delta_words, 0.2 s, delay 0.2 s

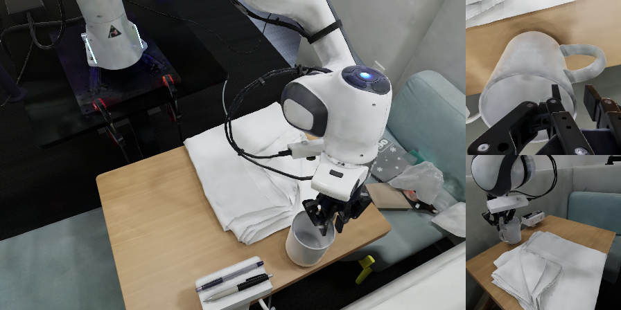R 209 615 280, 5 97 -24, 98 0 18, 31. Camera 717, 0 79 61, 100 0 0

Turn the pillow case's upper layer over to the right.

R left 5 up 53 away 11 tipaway 1 open 17
